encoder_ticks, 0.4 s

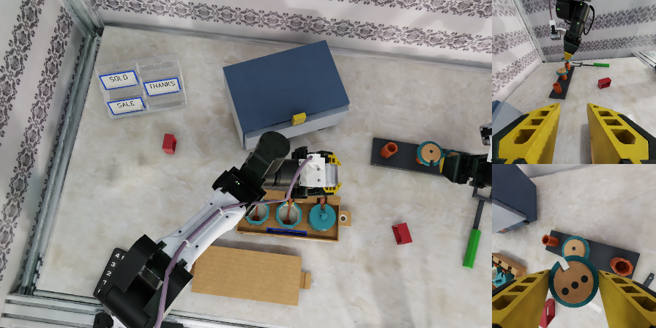R joints -17 116 93 -50 -34 -21, 456 -347 114, 40 45 -80, 25 -89 -37, 59. L joints -33 115 73 19 46 25, 385 -78 160, 16 -94 -29, -98 -13 -14, 33. Camera 188 83 946, 24 3 -97, 13 -99 0
1860,3369,3112,1484,1666,1812,59,1677,3360,2878,2264,2571,2336,33

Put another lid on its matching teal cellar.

1882,3334,3090,1467,1492,2008,18,1672,3449,2896,2514,2619,2228,34
